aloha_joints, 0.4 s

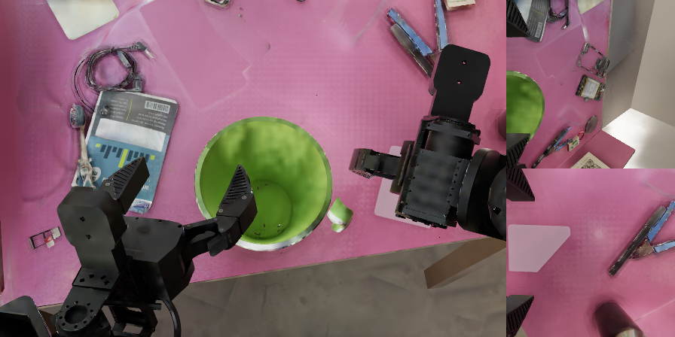R joints -100 -51 128 -135 -155 -30 -66, 355 -183 49, 19 -9 -98, -43 -90 0, 107. L joints 8 46 -17 -146 76 35 42, 397 67 148, 74 -43 -52, -31 -90 30, 108. Camera 158 48 1026, 24 -4 -97, -17 -99 0
[0.135, 0.811, -0.296, -2.540, 1.329, 0.618, 0.731, 1.00, -1.740, -0.894, 2.241, -2.356, -2.702, -0.515, -1.156, 1.00]

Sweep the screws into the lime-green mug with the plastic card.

done
